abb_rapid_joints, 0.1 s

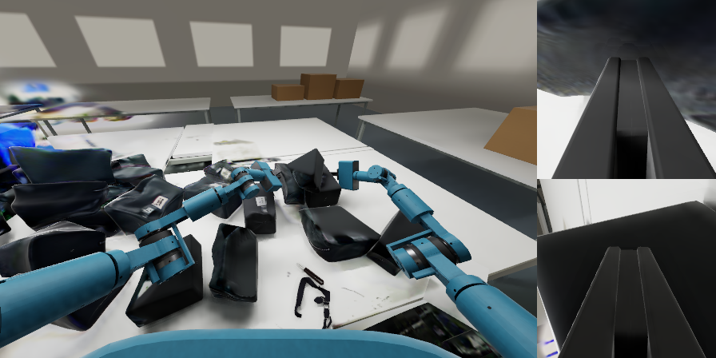R joints 161 -83 60 32 60 -38 -114, 869 -347 96, 80 43 -42, -43 -8 -90, 0. L joints -143 -106 146 -54 -11 41 4, 775 -47 131, 70 -51 -50, -72 -53 -46, 0. Torso joints 132. Base. Camera 56 2 607, 83 0 -56, 0 -100 0
T_ROB_R: MoveAbsJ [160.8,-82.9,59.6,31.9,60.2,-38.0,-114.1], vmax, fine, tool0;
T_ROB_R: g_MoveTo 0.0;
T_ROB_L: MoveAbsJ [-142.5,-105.7,146.1,-54.3,-11.0,41.4,4.1], vmax, fine, tool0;
T_ROB_L: g_MoveTo 0.0;
Set_torso [132.2];
Set_base [0.0,0.0,0.0];

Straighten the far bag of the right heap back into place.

T_ROB_R: MoveAbsJ [160.4,-82.9,59.5,32.2,60.0,-37.9,-113.9], vmax, fine, tool0;
